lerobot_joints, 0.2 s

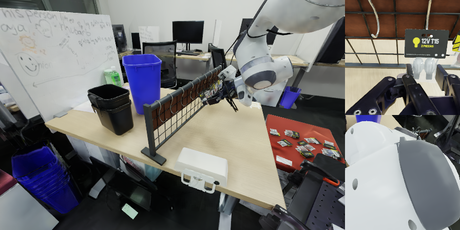R joints 61 43 -63 -134 137 131 58, 625 -10 132, 75 24 -62, 30 -95 0, 37. Camera 229 513 460, 67 -51 -54, -61 -79 -1
{"j1.pos": 61.0, "j2.pos": 43.3, "j3.pos": -62.9, "j4.pos": -133.8, "j5.pos": 137.1, "j6.pos": 131.5, "j7.pos": 58.0, "grip.pos": 42}

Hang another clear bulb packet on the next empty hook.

{"j1.pos": 59.5, "j2.pos": 45.0, "j3.pos": -61.5, "j4.pos": -133.8, "j5.pos": 142.3, "j6.pos": 128.2, "j7.pos": 54.6, "grip.pos": 29}
